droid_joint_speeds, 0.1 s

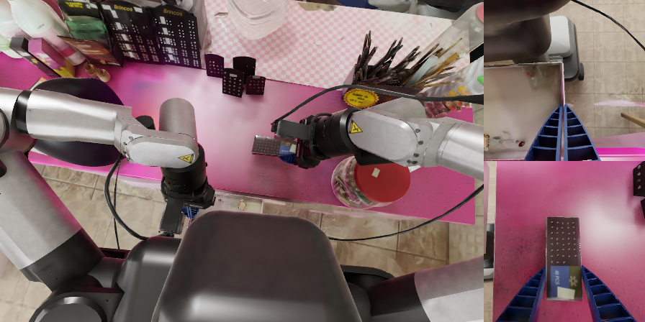R joints 33 -147 -35 -123 30 -31 30, 322 -111 54, 6 46 -89, 100 -9 2, 47. L joints 68 156 84 -128 -47 -73 20, 132 120 44, -50 3 -87, 7 100 0, 3. Camera 134 -11 718, 21 2 -98, 8 -100 0

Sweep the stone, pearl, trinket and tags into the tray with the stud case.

[0.09, -0.01, -0.07, 0.14, -0.04, -0.08, -0.07, 0.65, -0.07, -0.11, 0.03, 0.01, 0.09, -0.11, 0.05, 1.00]
